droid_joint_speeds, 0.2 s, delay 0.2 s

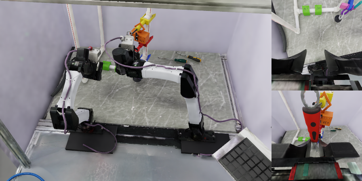R joints 76 107 100 -3 81 11, 271 85 358, 100 -9 -2, -9 -100 -2, 28. L joints -2 44 58 -59 7 8, 201 277 232, 70 -16 -69, -23 -97 -1, 69. Camera -740 -45 1165, 67 7 -74, 9 -100 -1

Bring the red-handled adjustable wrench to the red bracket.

[0.00, 0.00, -0.01, 0.00, 0.00, 0.00, 1.00, 0.00, 0.00, 0.00, 0.00, 0.00, 0.00, 0.20]
